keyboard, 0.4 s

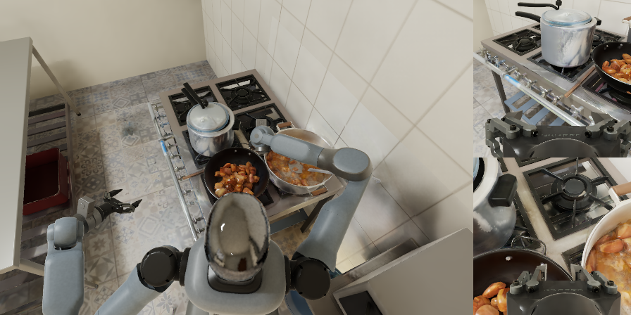R 121 1017 765, 1 88 48, 100 -1 -2, 37. L -427 971 473, 35 58 74, 90 1 -44, 103. Camera 1210, 2 82 57, 100 -2 0

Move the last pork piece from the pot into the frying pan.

R> d49 r2 w5 e9 x1
